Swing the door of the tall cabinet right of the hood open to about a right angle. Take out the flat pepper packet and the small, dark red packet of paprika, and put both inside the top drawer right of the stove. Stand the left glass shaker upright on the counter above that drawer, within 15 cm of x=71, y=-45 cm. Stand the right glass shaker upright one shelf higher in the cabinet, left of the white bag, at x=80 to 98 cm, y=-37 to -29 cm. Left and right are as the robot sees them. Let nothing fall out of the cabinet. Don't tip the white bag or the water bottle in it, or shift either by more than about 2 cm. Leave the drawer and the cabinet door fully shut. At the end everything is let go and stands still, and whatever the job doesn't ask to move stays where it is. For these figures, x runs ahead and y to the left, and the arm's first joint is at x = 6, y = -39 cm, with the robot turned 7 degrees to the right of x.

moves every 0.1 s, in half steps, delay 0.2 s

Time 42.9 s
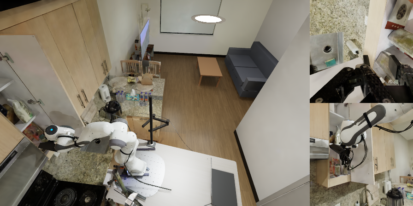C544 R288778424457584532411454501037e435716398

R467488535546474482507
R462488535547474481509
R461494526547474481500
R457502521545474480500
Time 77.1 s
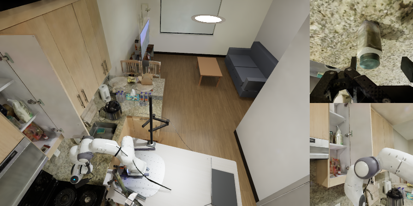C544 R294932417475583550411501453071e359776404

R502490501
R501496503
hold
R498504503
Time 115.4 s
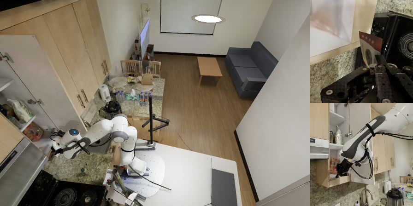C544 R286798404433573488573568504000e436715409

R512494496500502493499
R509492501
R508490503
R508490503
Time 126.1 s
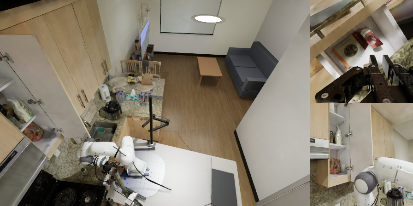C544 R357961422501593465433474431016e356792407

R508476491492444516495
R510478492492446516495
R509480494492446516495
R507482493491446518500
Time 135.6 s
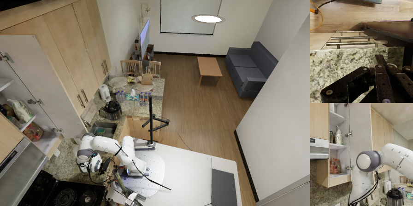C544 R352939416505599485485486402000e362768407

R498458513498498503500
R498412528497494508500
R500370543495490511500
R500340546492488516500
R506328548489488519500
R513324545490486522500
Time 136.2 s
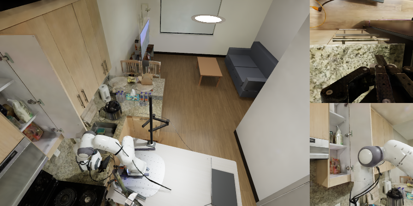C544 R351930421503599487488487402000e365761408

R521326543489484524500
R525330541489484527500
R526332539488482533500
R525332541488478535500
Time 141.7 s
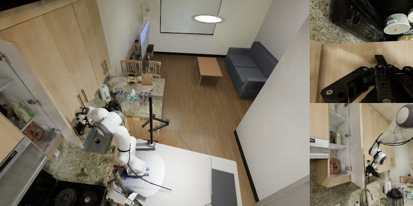C544 R299811448444555438574500433000e419718423

R475504444502538497500
R470504451501538496500
R464504457501538496500
R460506463501538496500
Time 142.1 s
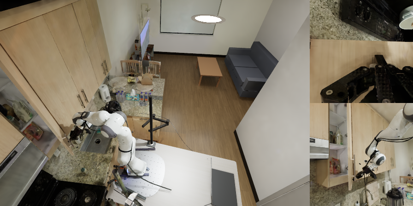C544 R294810440435555447563500422000e424717419

R456508468502540497500
R453508473502540497500
R453510480502538497500
R453510488501536496500
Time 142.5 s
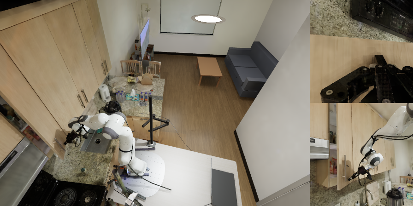C544 R286810434425554462546500411000e425716415

R453512498501530496500
R451512505503528495500
R453516509503522495500
R454516510503520495500
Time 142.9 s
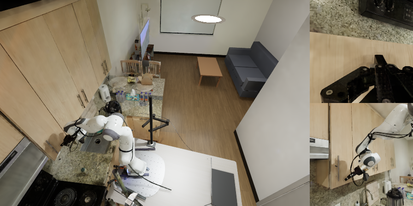C544 R281809431421554471534499406000e423716414

R464516510503514495500
R473516511503510495500
R481516511503508495500
R486514510505508496500
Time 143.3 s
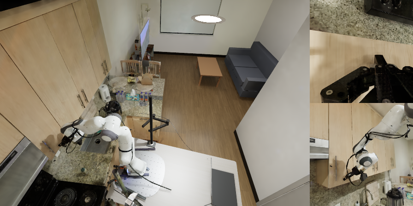C544 R277809431419554476527499404000e420717413

R512502522505506496500
R538490533505506496500
R542488531
R560480533502502497514
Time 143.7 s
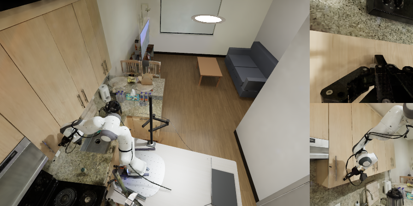C544 R277810432419555478526499403000e419717413

R574474533501500498511
R584472530501500498527
R587472525501498498518
R583474517498498499535
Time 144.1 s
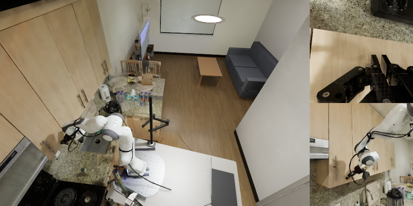C544 R282806439419556481523501403012e425716414

R574478511498496499527
R565484507498496499519
R549492502498496499510
R543494500497496498520
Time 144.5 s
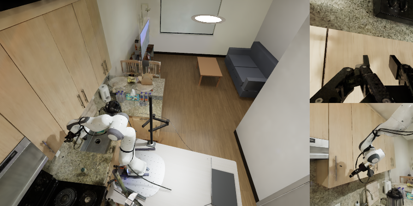C544 R290802442419555482523501403041e433715413

R539498500497496498518
R538498501498496496518
R537498503499496497510
R537496503
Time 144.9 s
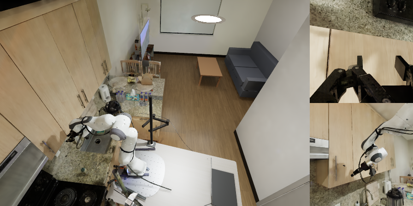C544 R294801443419555481523501403063e438715413

R537496503
R533498501
R528500497
R524502497
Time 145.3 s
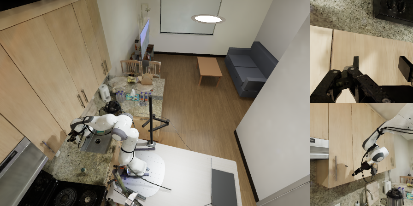C544 R296800444419556482523501403065e441715413

R521504495
R519506496
R518506495
R517504497
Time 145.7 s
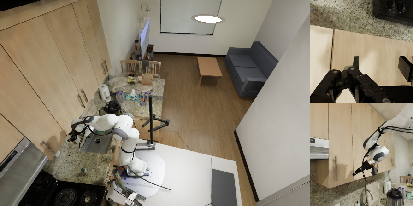C544 R297799444419556481523501403065e442715412

R511502498
R506500499
hold
hold
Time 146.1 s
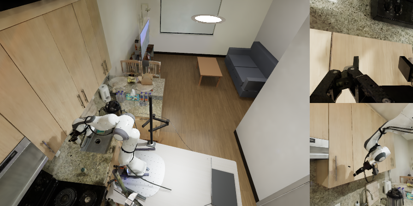C544 R299800444420556480524500403065e444715412

hold
hold
hold
hold
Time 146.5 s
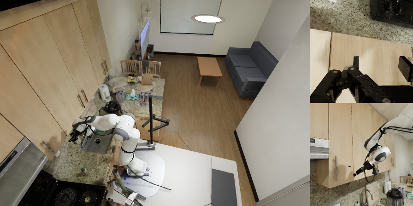C544 R300800444420556480524500403065e444715412

hold
hold
hold
hold
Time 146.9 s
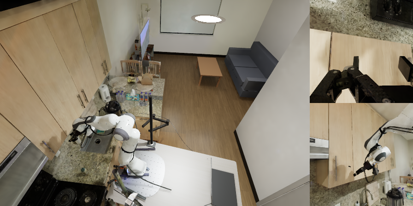C544 R300800444420556480524500403065e444715412

hold
hold
hold
hold
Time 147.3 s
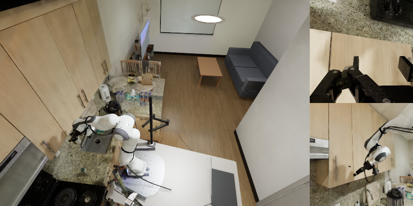C544 R300800444420556480524500403065e444715412

done
